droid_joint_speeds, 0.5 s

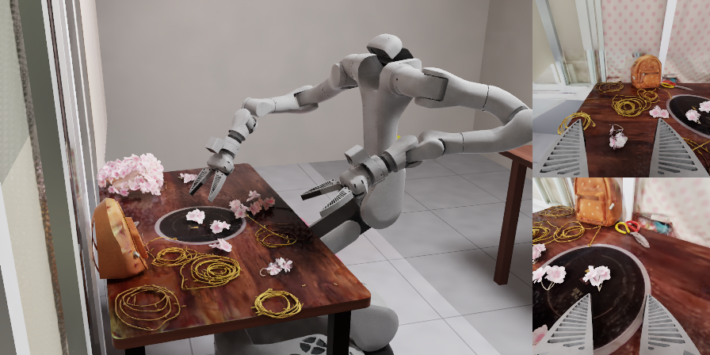R joints -83 -62 -9 -116 59 -48 5, 576 -230 62, 63 38 -68, 51 -86 -1, 87. L joints 163 31 -19 -165 -34 16 26, 358 265 190, 92 1 -39, 1 -100 0, 119. Camera 993 1630 821, -32 -88 -34, -94 34 0

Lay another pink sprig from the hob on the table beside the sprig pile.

[0.40, 0.11, -0.41, 0.11, -0.24, 0.00, 0.27, 0.23, 0.00, 0.00, 0.00, 0.00, 0.00, 0.00, 0.00, 0.01]
